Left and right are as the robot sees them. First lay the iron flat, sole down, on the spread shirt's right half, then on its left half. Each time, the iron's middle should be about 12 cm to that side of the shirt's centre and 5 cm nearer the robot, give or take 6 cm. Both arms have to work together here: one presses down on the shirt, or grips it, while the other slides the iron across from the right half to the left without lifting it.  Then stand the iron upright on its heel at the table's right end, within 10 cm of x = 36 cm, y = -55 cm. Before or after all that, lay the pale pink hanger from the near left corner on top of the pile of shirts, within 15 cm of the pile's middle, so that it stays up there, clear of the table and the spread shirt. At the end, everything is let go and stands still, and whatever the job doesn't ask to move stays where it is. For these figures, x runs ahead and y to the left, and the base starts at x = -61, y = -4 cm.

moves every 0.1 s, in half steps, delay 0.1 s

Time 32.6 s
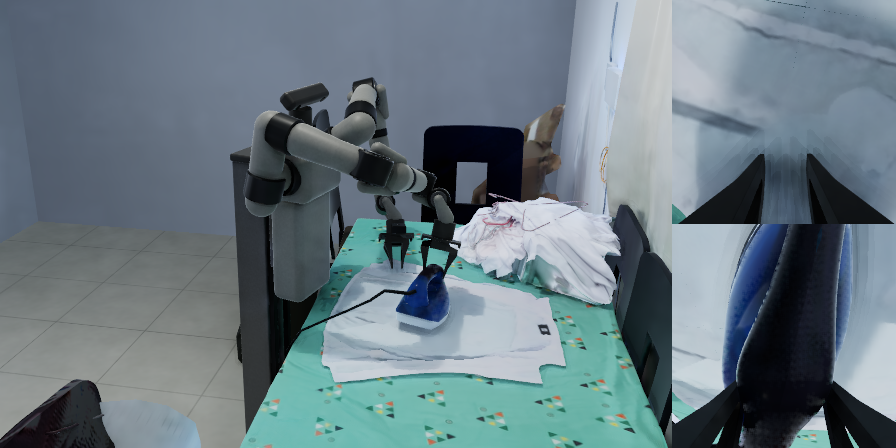C520 R563693688480595476597514479047e520610650 L545716752502583444400501499026e523594797

hold
R505498513502496499490
R513496527503494496490
R522498545503488494490
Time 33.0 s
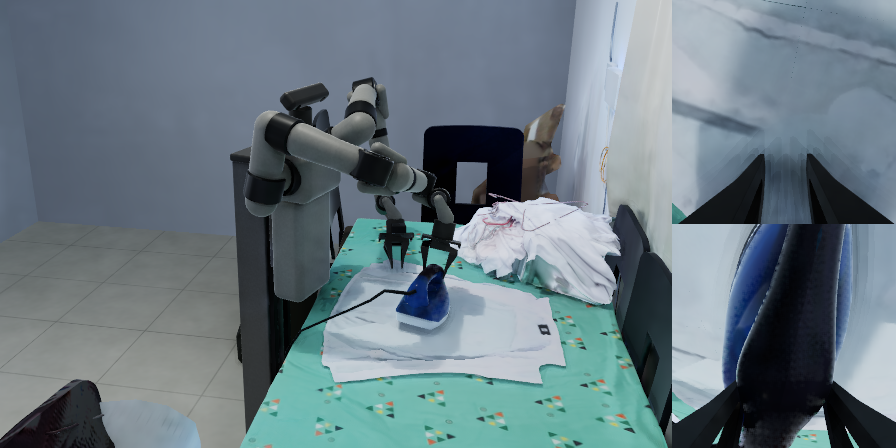C520 R563693688480595475597515479047e520610651 L545716752502583444400501499026e523594797

R530498563506480490490
R532496576506478490490e515496549
R535496588506478490490e518496561
R535496597506478490490
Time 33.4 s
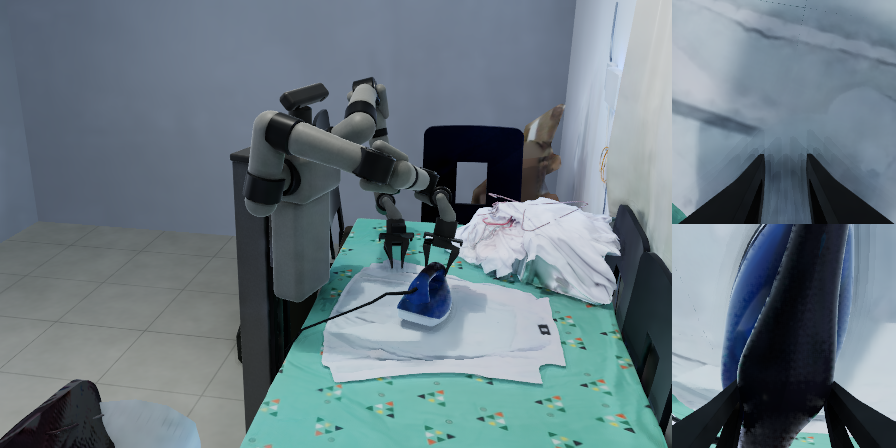C520 R565693693480595475597515479048e522610656 L545716752501583444400501499026e523594797

R534496598504478491490
R530496591504480491490
R528496580504482491460
R525496557504484491460
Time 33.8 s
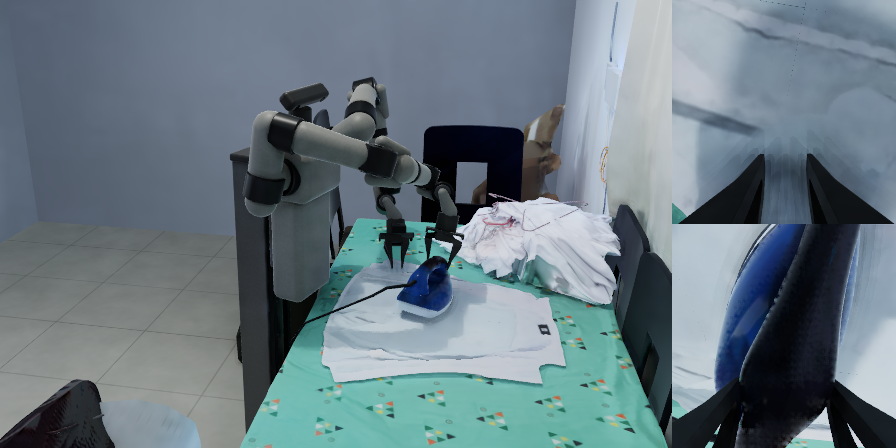C520 R568693704480595475597516482051e524610666 L545716752501583444400501499026e523594797

R521496541506484490460
R521494530504484491490
R522494527503486489490e500494512
R521494525503486489490
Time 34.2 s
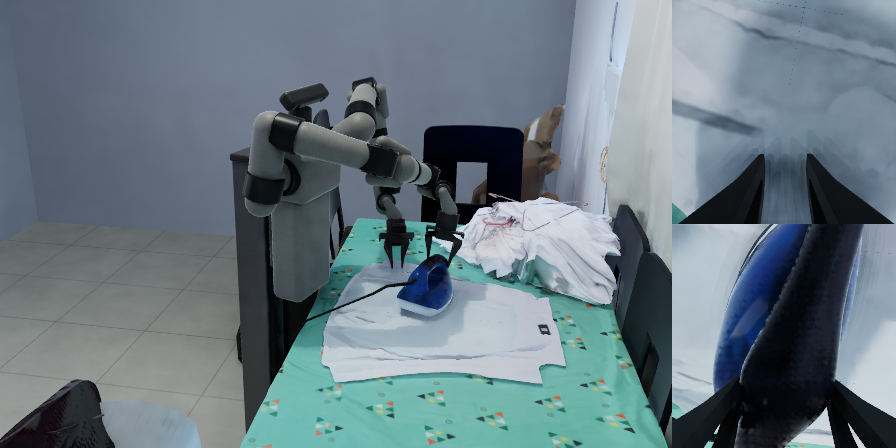C520 R568694707480595475597516484052e525611669 L545716752501583444400501499026e523594797

R519492526504486491490
R519492526504486491490
R519492526504488491490
R520492523504488491490
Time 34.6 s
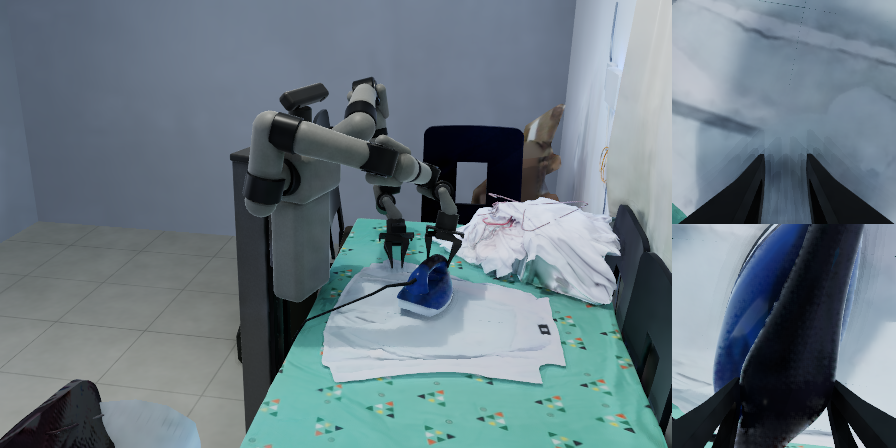C520 R568694707481595475597516484052e525610669 L545716752501583444400501499026e522594797

R516492521504494491490
R512492518503500489490
R508492510501510490490
R502494504502518492490
R494496497503524496490
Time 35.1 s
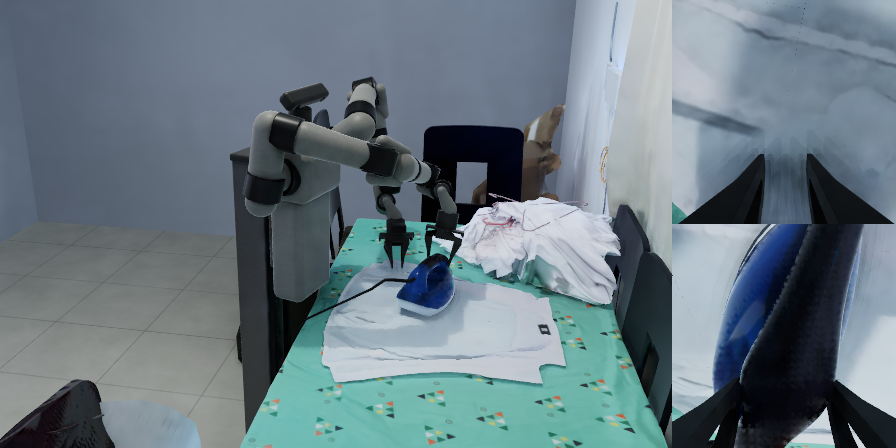C520 R569693707483595476597512479052e525610669 L545716752501583444400501499026e522594797

R487498493504526500490
R484500495503522501490
R482502496504518503490e500500496
R485502501504510503490e499496498
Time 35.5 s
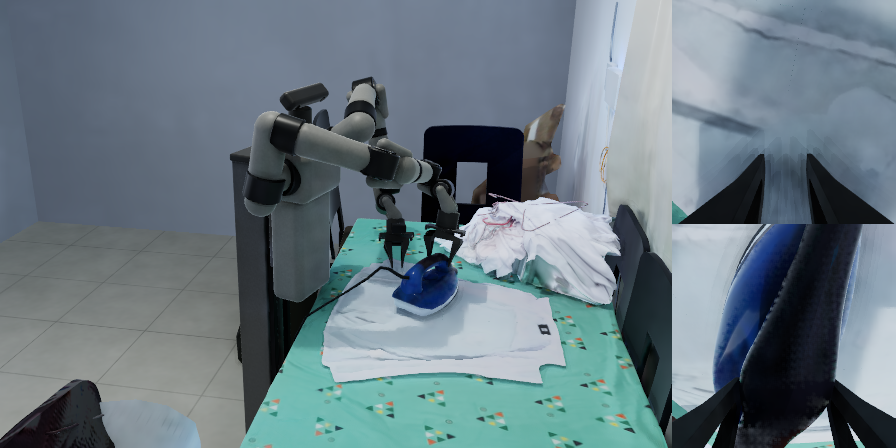C520 R569693706483596479593509465051e525612668 L545715752501583444400501499026e522594797

R486502503503504505490
R489502504501502506490
R489502504503502505490
R490502503
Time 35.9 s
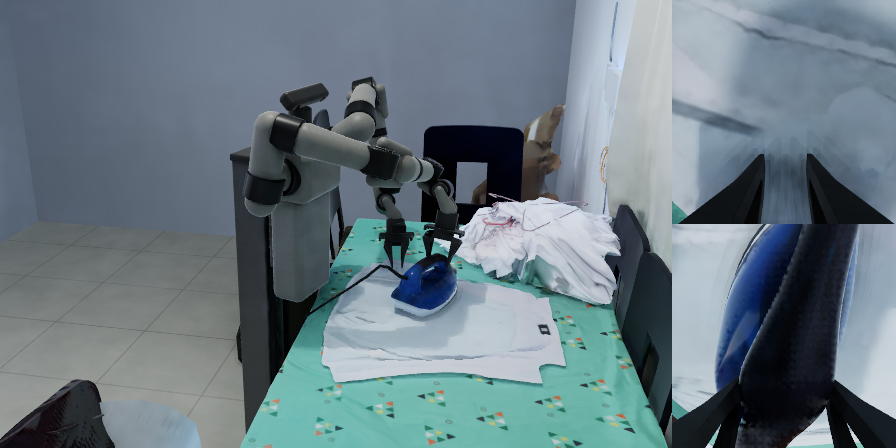C520 R568693705483596480593509463051e525611668 L545715752501583444400501499026e522594797

R490502503
R491502505
R493500504
R495500503
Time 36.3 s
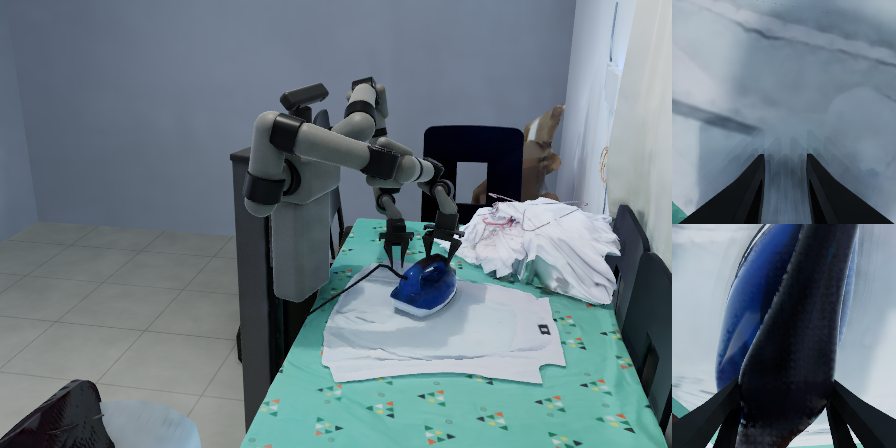C520 R568693705482596480592510463051e525611668 L545715752501583444400501499026e522594797

R496500502
hold
hold
hold
R499500503500500500524 L500500500
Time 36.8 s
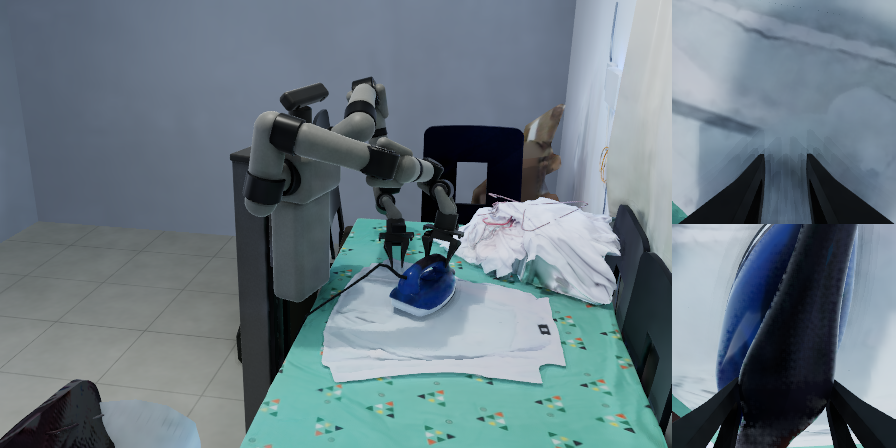C520 R567693706481596480592510463050e525611668 L545715752501583444400501499026e522594797

R499500503500500500524 L500502500
R498500501502506499523
R501500497504510495505
R500504496508516493500
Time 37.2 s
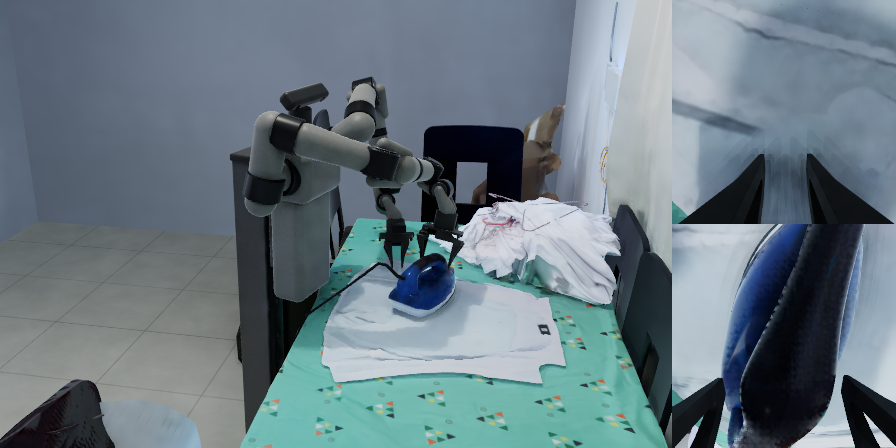C520 R566692707480596483591512461073e525612667 L545715752501583444400501499026e522594797

R500506491511522494500e499516469
R497508490512528493500 L498502501
R500504488513530491500
R502506483511530492500
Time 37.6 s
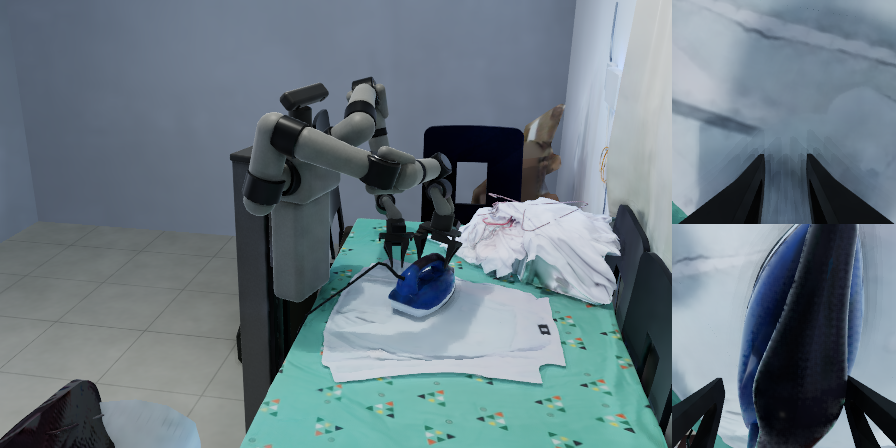C520 R565692708483598495585512449073e525616661 L545715752501583444400501499026e522594797

R500510479511528494500 L498502501
R500510484507520496500
R498510488505516497500e490478482 L498502501
R501506493503508496500e494466494
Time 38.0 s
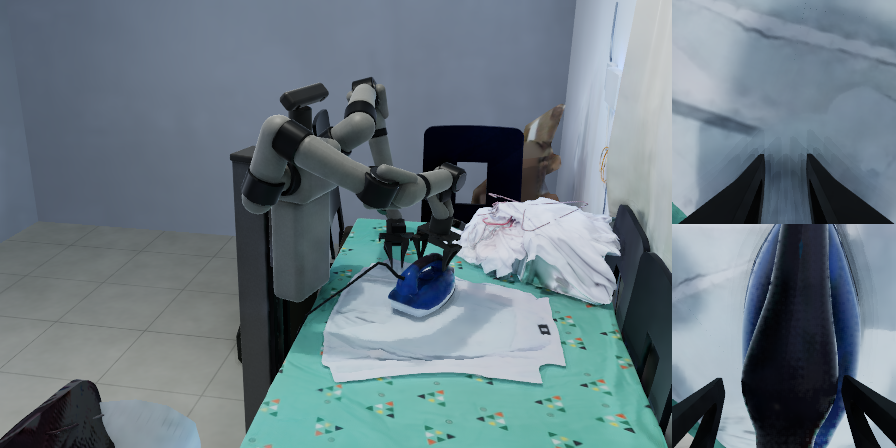C520 R564693707485599507576516437073e524622653 L545716752501583444400501499026e522594797

R511500483494502494500
R511500487495502496500
R510502490
R509500491
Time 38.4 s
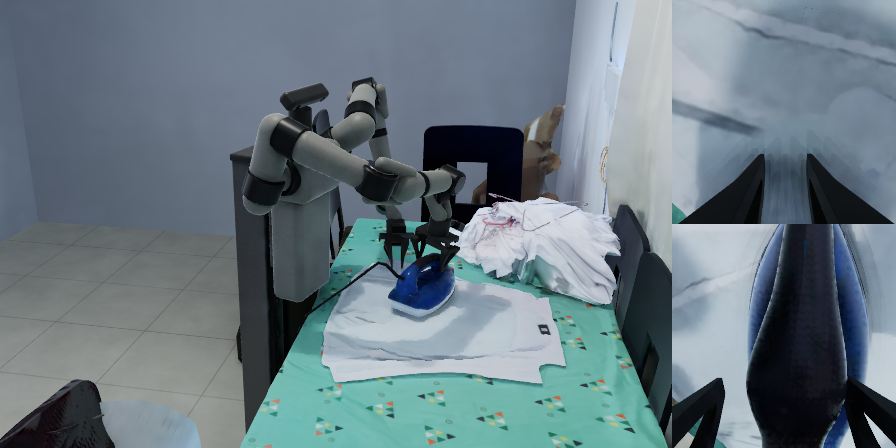C520 R563694707486599508575516436073e523618652 L545716752501583444400501499026e522594797

R507502492
R507502492
R503502494
R502502495
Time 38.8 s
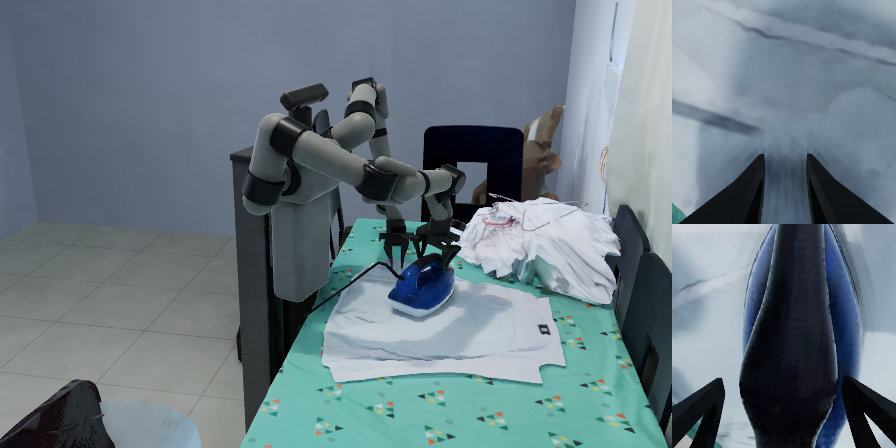C520 R564693706487599507575514435073e523618653 L545716752501583444400501499026e522594797

hold
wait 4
R501500502500500500460
R500500500500500500460
R498500501500500500460
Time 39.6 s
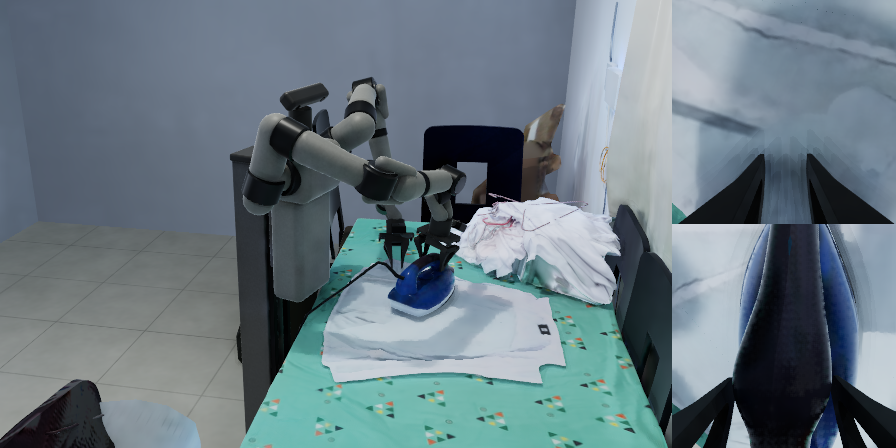C520 R564694705487599507574514435053e523618652 L545716752501583444400501499026e522594797

R499500503500498500460
R501500502500498500460
R500500500500500500460
hold
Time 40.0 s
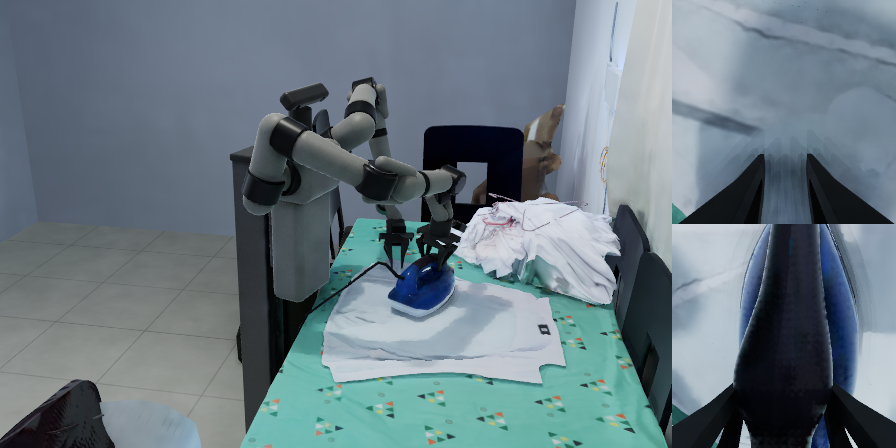C520 R564694705487599507574514435047e523618652 L545716752501583444400501499026e522594797

hold
hold
hold
R491484496501496497490
R482468492502492495490
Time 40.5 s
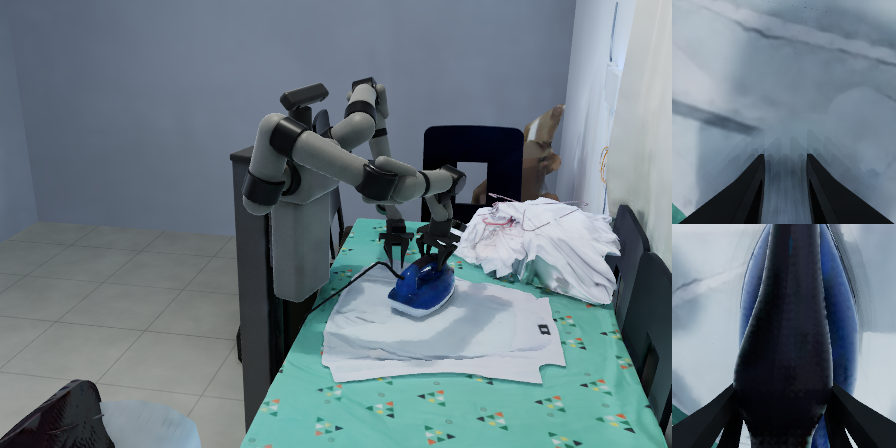C520 R564694705488599507575514435047e522616651 L545716752501583444400501499026e522594797

R470440478505490488490e465430453
R462420473510490485490e448408437
R462398455523494476490
R467394443536500469490
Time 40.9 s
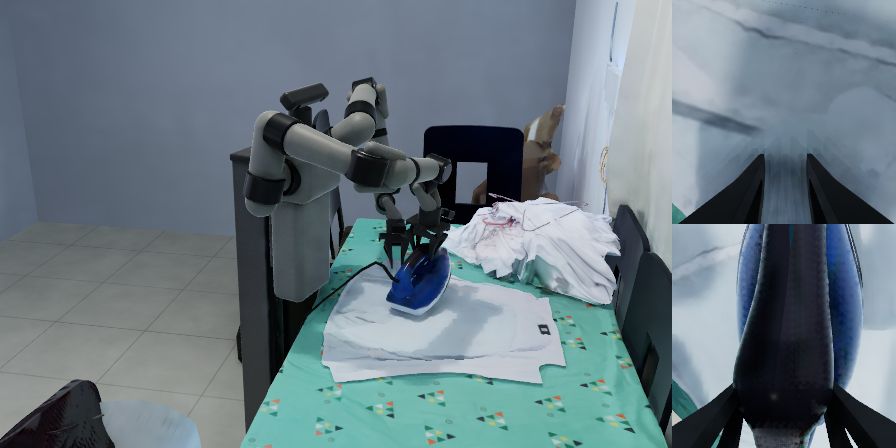C520 R557683701495599511581511442047e514607641 L545716752501583444400501499026e522594797

R488408411537512468490e356470366
R507428387536518469490e345486386
R518446370529522473490
R524456368523524476490
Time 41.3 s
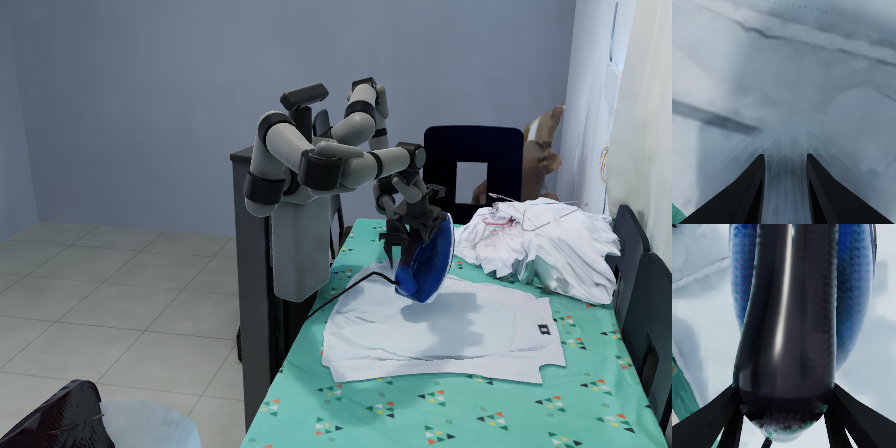C520 R553667685516593534580509440047e489602618 L545716752501583444400501499026e522594797

R515470369516524484490 L499484503
R509474370513526486490 L499468503
R503480368508528489490 L499436510
R503482368503528489490 L500414509
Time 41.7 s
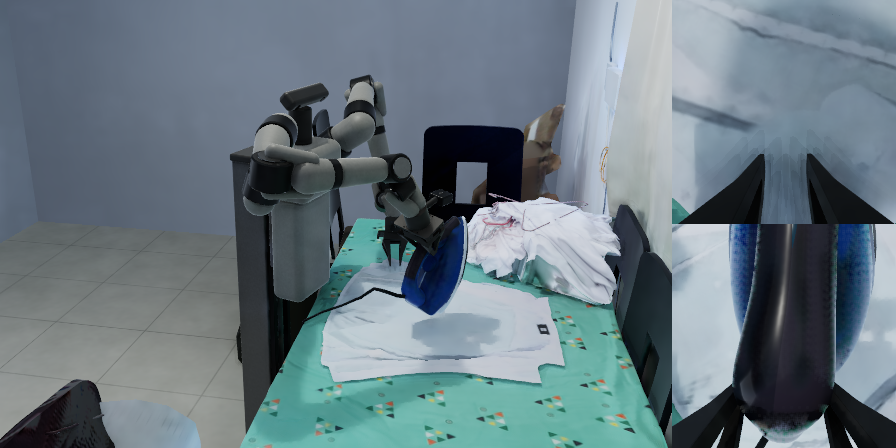C520 R554664659530587540568510428047e466601611 L543713753500584445400499499026e519591797

R501482368501528490490 L500406521
R503482364501528490490e443498499 L496408527
R498482362500528491490e447500499 L497426524
R491488366500528491490 L501444518500498496500
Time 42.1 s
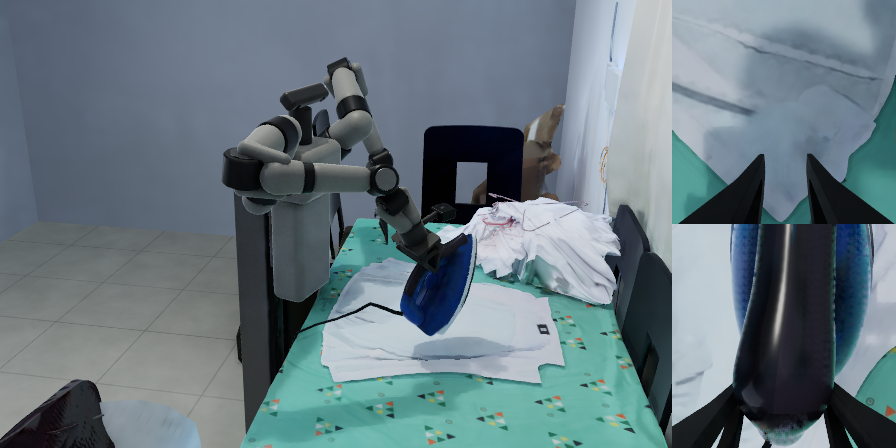C520 R553664633540585535553509416047e453599611 L541697758499584446400498499026e504579793

R478492368501528493490 L505468504
R478484368501528493490 L506482494
R477478367498528492490 L507490492
R476478368497528490490 L506490490
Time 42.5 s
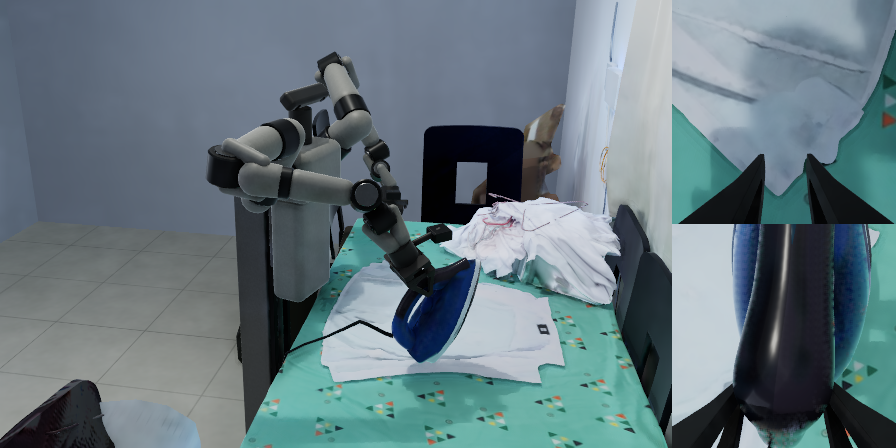C520 R547666607547584527535510407047e445598612 L540693761500585447400499498026e498576791

R475480370497526490490 L506492490
R477480369500526491490 L506492490
R481476381497524490490e492510493 L506494494
R484474395497522490490e495512491 L504496498
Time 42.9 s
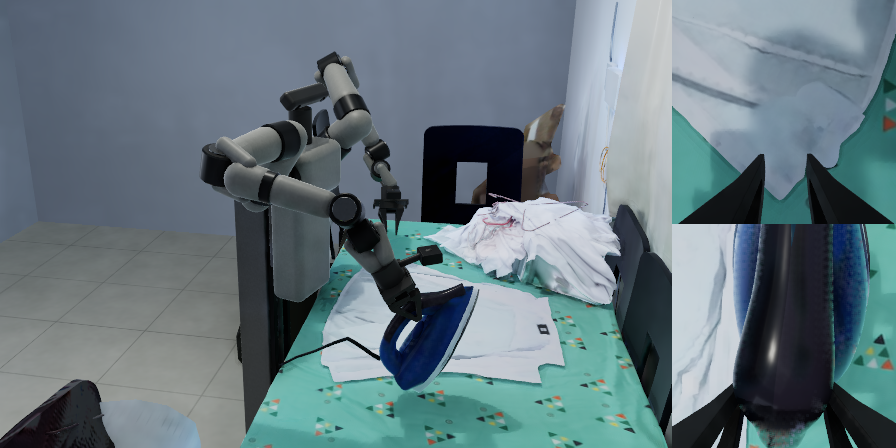C520 R540667581552584517516510402046e442598612 L541692760501584446400500498026e498576791

R487482425499516494490
R492492447502510495490
R506478474499504494490
R517464486495500491490
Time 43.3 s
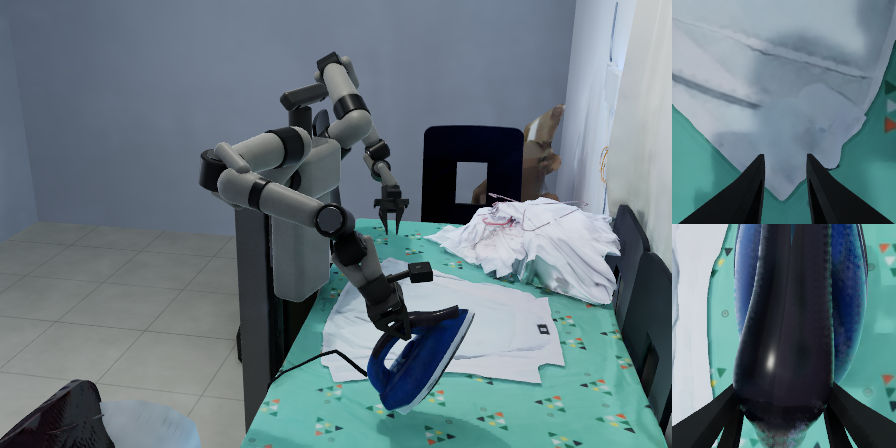C520 R534669567553584511504510401046e442600611 L541692760501584445400500498026e498575791

R520462496495496491490
R520464496495496491490
R521464497497498490490
R520462496497498490490
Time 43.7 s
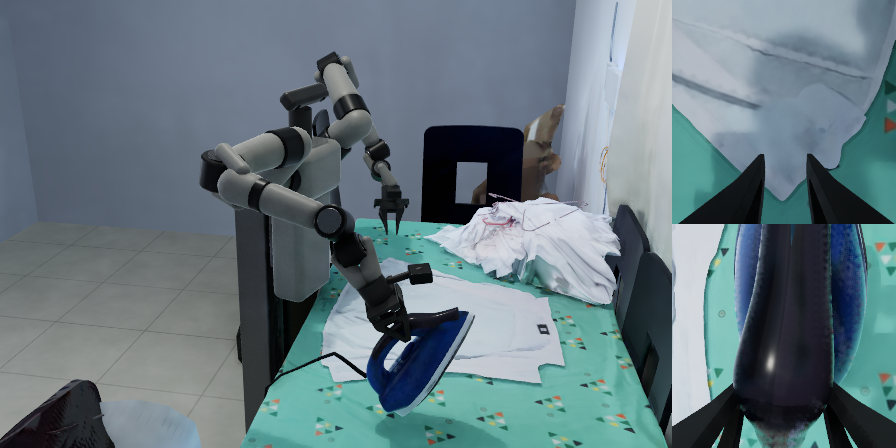C520 R535669567554584510504509401046e442600611 L541692759501584445400500498026e498575791

R514470497496498493490
R509480500
R504490500
R503496501
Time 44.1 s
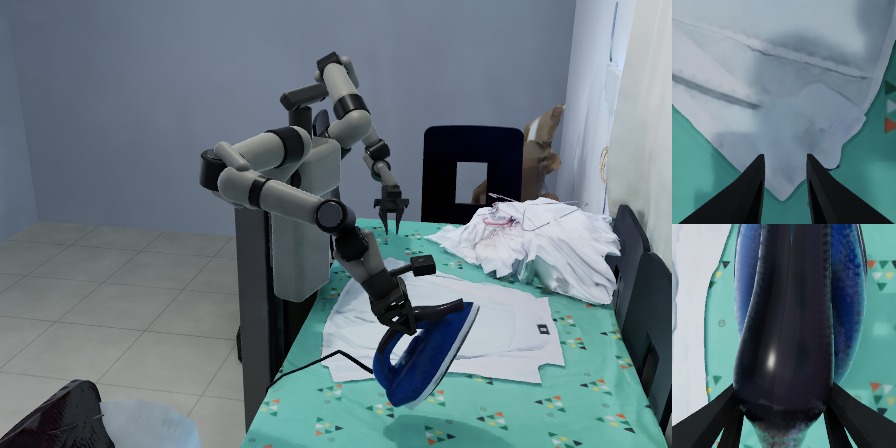C520 R537665566556582509506507400046e442600611 L541692759501584445400500498026e498575791

R502496499
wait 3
R504498495
R507500492
R509502488500502500490
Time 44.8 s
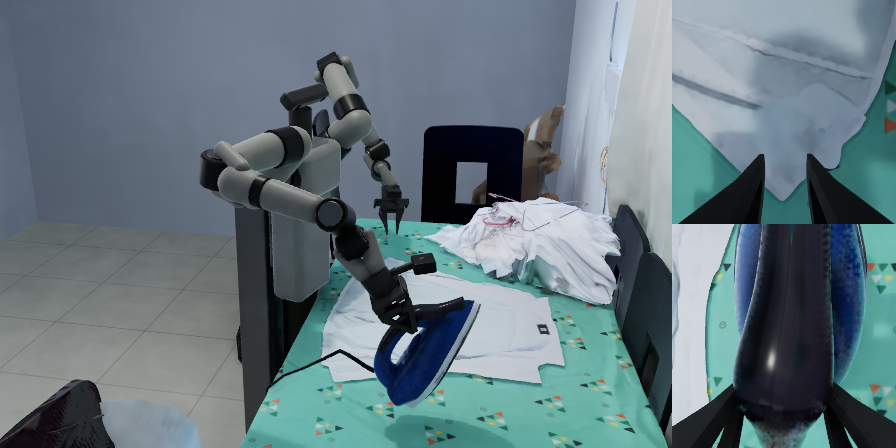C520 R537664566557582509506507400046e442600611 L541692759501584445400500498026e498575791

R506508485
R506510485500502500490
R503510489
R503510489
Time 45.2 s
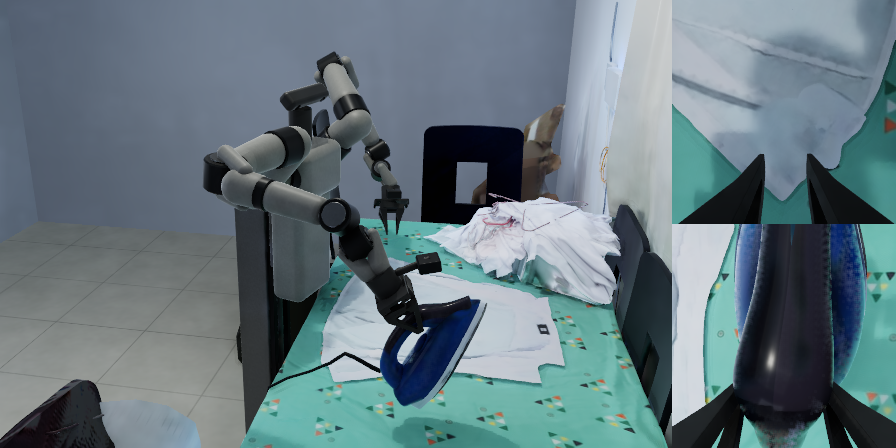C520 R540663564559581509505508400046e444601610 L541692759501584445400500498026e498575791

R507510487
R507510483498502501490
R507512487
R505512488500502500490
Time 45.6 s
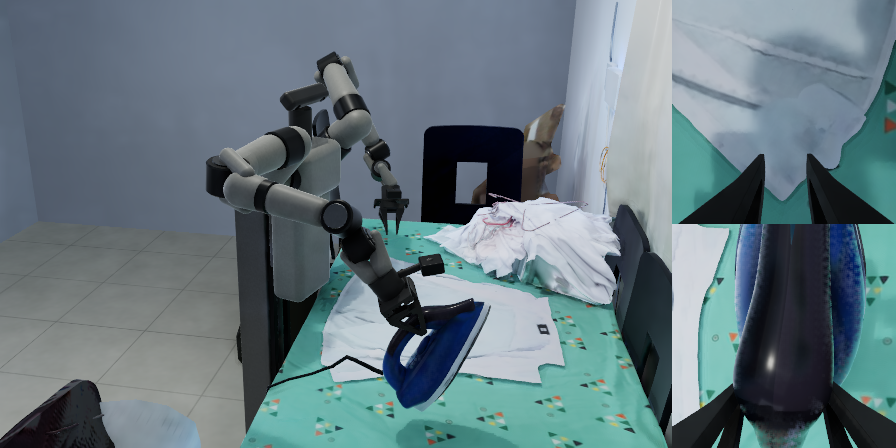C520 R541663562559580509505508400046e446603609 L541692759501584445400500498026e498575791

R506512485
R507510485
R507508485498502501490
R508508486
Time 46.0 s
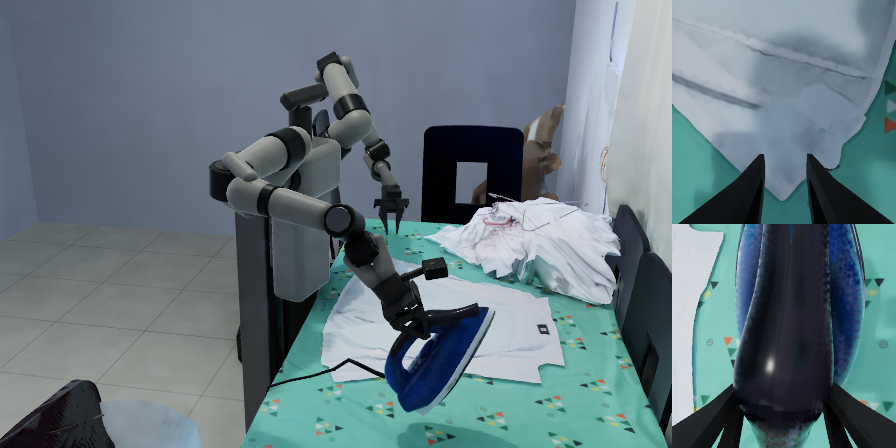C520 R543664560560580508504508400046e447605608 L541692759501584445400500498026e498575791

R507510487500502500490
R507508487
R507508487
R508506486498502501490
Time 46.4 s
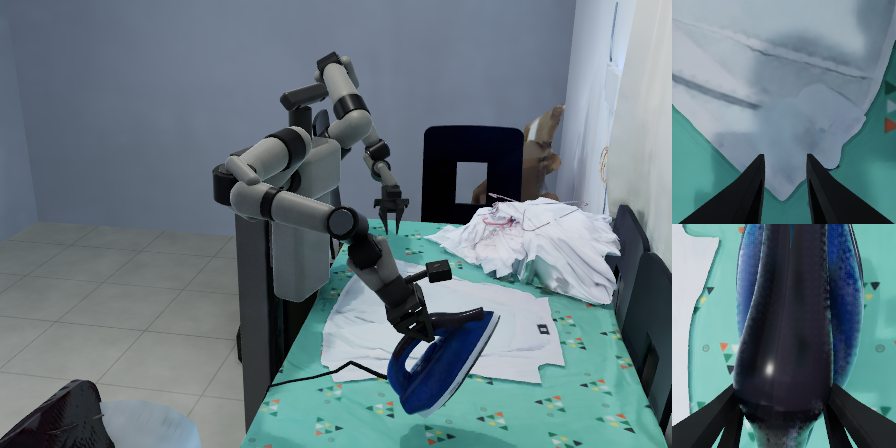C520 R545664558561579508503508400046e449606607 L541692759501584445400500498026e498575791

R508508486
R509508488500502500490
R508506486
R510504485497502499490
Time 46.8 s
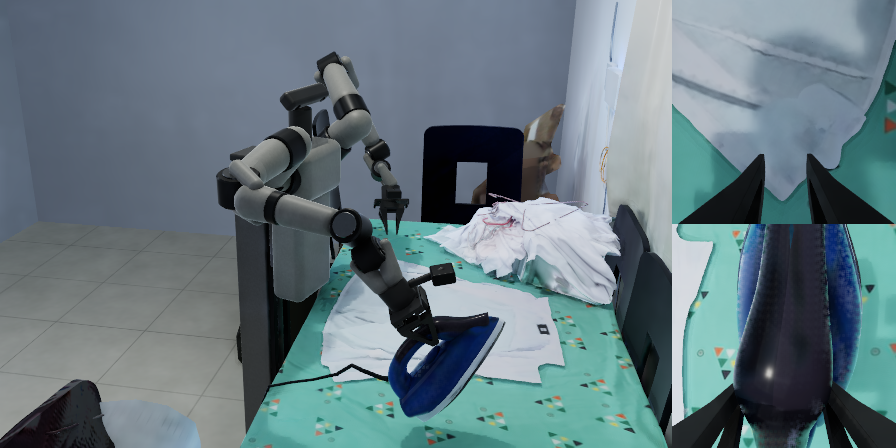C520 R546665556561579508501509400046e451608607 L541692759501584445400500498026e498575791

R511502487
R511502487
R512502484499502498490
R515500485
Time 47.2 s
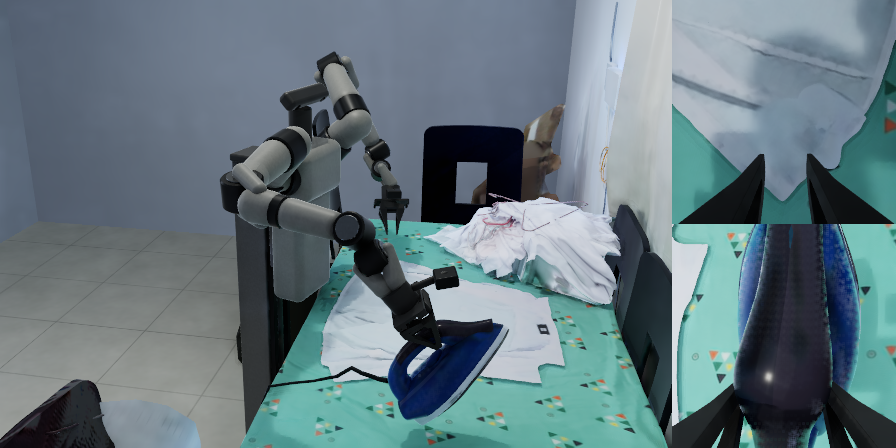C520 R548666554561579507500509400046e454610606 L541692759501584445400500499026e498575791

R516498487
R514496488
R517494489495500496490
R517490486495500496490
